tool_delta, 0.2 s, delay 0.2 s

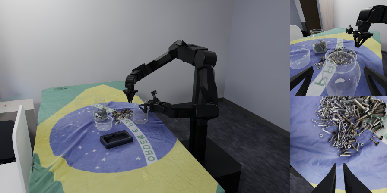R -117 722 1868, -5 99 -16, -97 0 25, 13. L -2 646 1616, -77 10 63, 64 0 77, 99. Camera 796, 0 34 94, 100 0 0

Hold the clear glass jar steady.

R489498524500498500501 L505506544500502499500
